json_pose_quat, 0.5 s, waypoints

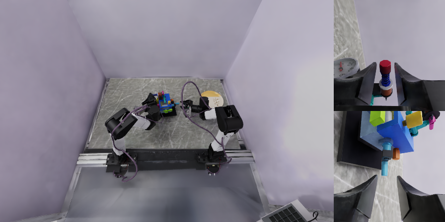R 381 -118 101, 32 92 -23, 46 6 89, 40. L 397 119 187, 89 45 1, 1 -3 100, 38. Camera -196 22 937, 53 -3 -85, -2 -100 2
{"right": {"position": [0.381, -0.118, 0.101], "rotation": [0.028, -0.293, -0.727, -0.621], "gripper": 0.040}, "left": {"position": [0.397, 0.119, 0.187], "rotation": [0.361, 0.378, 0.595, 0.611], "gripper": 0.038}}

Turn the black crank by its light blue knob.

{"right": {"position": [0.377, -0.115, 0.086], "rotation": [0.044, -0.307, -0.729, -0.610]}}
